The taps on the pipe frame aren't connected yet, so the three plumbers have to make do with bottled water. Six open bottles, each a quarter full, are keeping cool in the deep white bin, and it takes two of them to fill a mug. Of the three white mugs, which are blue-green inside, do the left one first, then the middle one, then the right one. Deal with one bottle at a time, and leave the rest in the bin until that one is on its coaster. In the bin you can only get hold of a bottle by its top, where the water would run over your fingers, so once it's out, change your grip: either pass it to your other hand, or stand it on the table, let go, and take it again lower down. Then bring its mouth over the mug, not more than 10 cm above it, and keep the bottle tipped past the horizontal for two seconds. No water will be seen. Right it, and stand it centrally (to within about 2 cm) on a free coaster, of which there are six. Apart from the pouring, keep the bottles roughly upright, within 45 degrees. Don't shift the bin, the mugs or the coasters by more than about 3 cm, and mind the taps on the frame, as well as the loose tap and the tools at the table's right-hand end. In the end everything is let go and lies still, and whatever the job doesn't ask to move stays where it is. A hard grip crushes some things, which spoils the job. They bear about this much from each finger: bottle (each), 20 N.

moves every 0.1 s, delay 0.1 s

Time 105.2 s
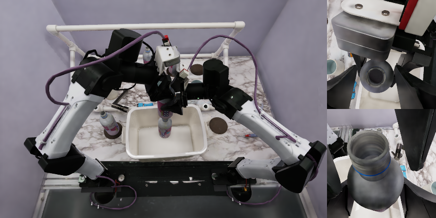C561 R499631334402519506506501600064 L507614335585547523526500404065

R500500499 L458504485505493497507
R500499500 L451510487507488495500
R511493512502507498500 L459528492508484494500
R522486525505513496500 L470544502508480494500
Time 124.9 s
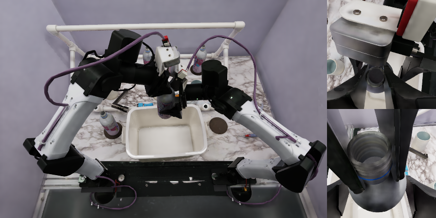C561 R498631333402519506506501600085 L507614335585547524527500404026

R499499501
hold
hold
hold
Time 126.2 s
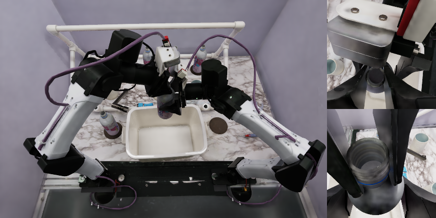C561 R497631334402519506507501600064 L507614335585547523527500404026

R500500499500500500488
R500500499500500500494
R500500499500500500494
R500500499500500500494
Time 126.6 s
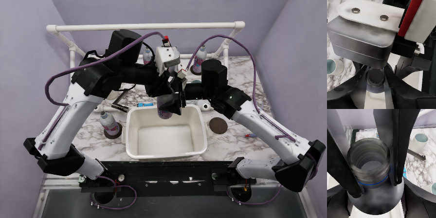C561 R497631334402519506507500600064 L507614335585547523527500404026

R500500499500500500504
L500500500500500500540
L500500500500500500540
L488497494500501498540
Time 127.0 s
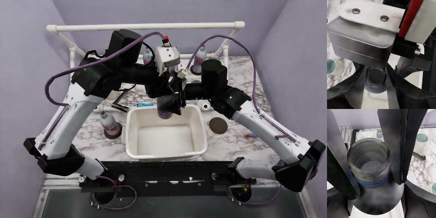C561 R497631334402519506506500600064 L507614335585547523527500404048

L476493487500501497511
L460492484501499494507
L449487479504497491500
R512501515502508498500 L446491478504494490500
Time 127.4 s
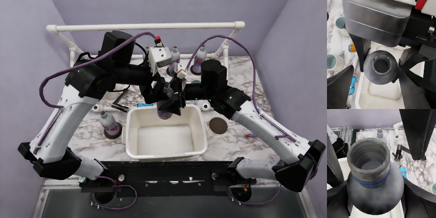C561 R497631334402519506506500600064 L500615335585546526530498405074

R523503529504515496500 L450494481504492490500
R538502547508524494500 L463499485503493493500
R550499558512529492500 L473504490500494496500
R561497566516533489500 L487503492499498498500
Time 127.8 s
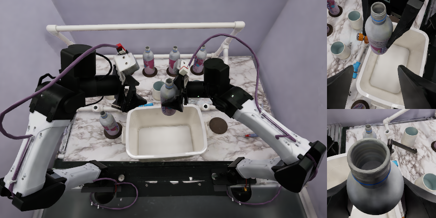C561 R504633344406523523523497597064 L482614330584538539542501409074

R568497570518534487500 L494501494499499499500
R570500574520534485500 L498501495
R571501577522533484500 L500501494
R570508575521532483500 L500501494
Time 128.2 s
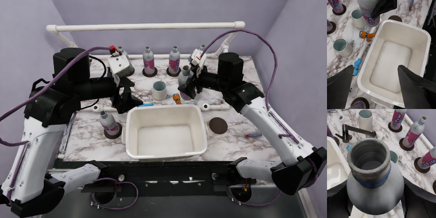C561 R522635362420529552550483585064 L481614329583537541544501410074

R568517574519531483500 L500501495
R568530570515531483500 L500501495
R569541565511532483500 L500501496
R568550554507534484500 L500501496
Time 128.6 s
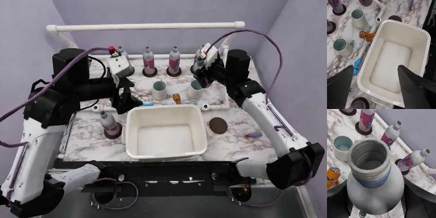C561 R541642381444532577568464564064 L480614329583537541544501410074

R567552545506536484500 L500501497
R558554528505534480500 L500501498
R551553517503531475500 L501501498
R539539509500520466500 L501501499
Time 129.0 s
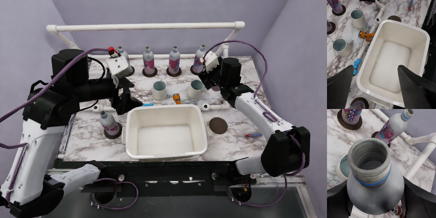C561 R560664392480541589577451540064 L480614328584537540543501410074

R528525505496510458500 L500502499
R518507508496498452500
R514496512495491448500
R510484524501483447500
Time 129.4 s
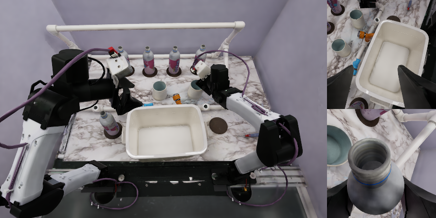C561 R564673393500551586555428542064 L480614328584537540543500410074

R507478532506477447500
R504481535509471447500
R501481538512468447500
R501479537514469453500
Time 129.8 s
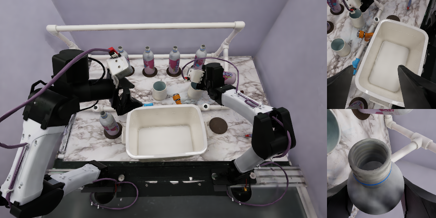C561 R564671399502549587512414549064 L480614328584537540543500410074

R504479534514472457500
R508493521508482470500
R510508510501491480500
R507512504499496489500
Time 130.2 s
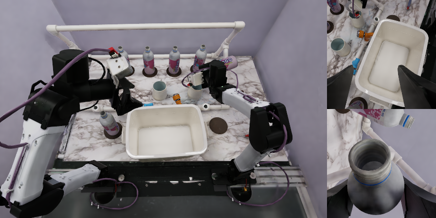C561 R566667408497542591470413539064 L480614328584537540543500410074

R505511501498498494500
R505508501499499496500
R505506500500499497500
R506506500
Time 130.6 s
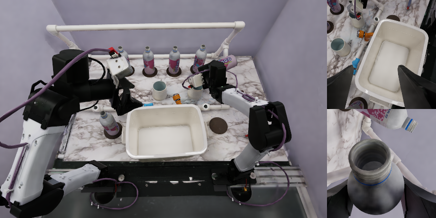C561 R566669408497543590465415539064 L480614328584537540543500410074

R506506500
R505505500
R503502501
hold
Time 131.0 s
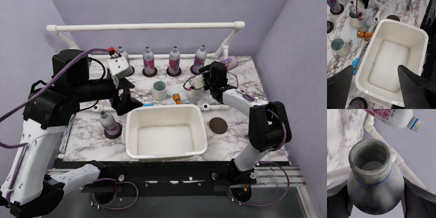C561 R567671408498544590463416540064 L480614328584537540543500410074

R499498502
R499498501
hold
hold
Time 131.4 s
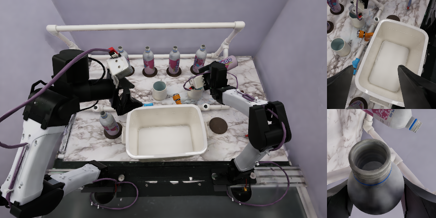C561 R567670408497543590463416539064 L480614328584537540543500410074

hold
hold
hold
hold
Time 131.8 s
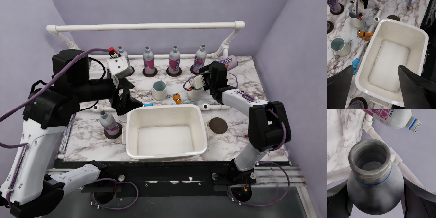C561 R567670408497543590463416539064 L480614328584537540543500410074

hold
hold
hold
hold
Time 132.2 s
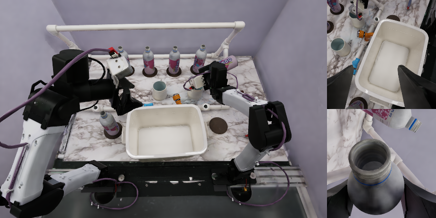C561 R567670408497543590463416539064 L480614328584537540543500410074

hold
hold
hold
hold
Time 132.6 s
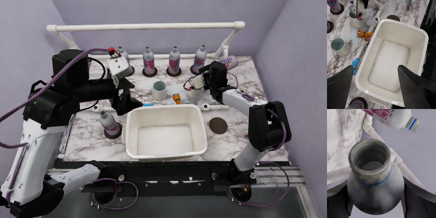C561 R567670408497543590463416539064 L480614328584537540543500410074

hold
hold
hold
hold
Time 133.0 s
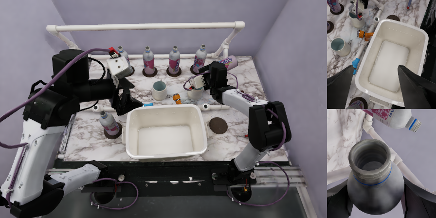C561 R567670408497543590463416539064 L480614328584537540543500410074

hold
R506506491499513509500
R512512481498526518500
R513514471498537530500
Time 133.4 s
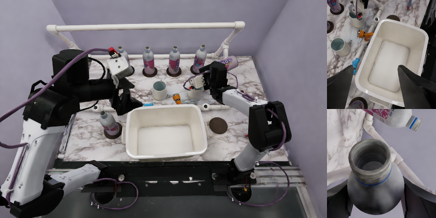C561 R568671408500543590467415540064 L480614328584537540543500410074

R509515463499543538500
R504511459500542545500
R502504458502541548500
R496493466506534551500
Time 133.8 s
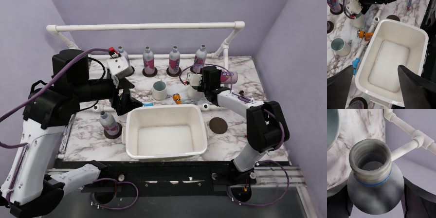C561 R568678399515550586510413549064 L480614328584537540543500410074

R488482474510528553500
R483469486516520554500
R479462494519514555500
R477458495519505554500
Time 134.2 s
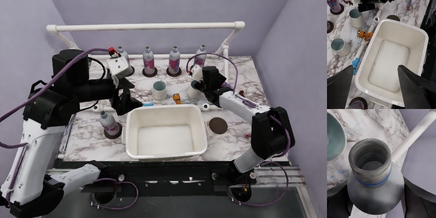C561 R566676392514550585558426534064 L480614328584537540543500410074

R477455495519498553500
R481455484516486549500
R482454474514477545500
R486465452509467541500
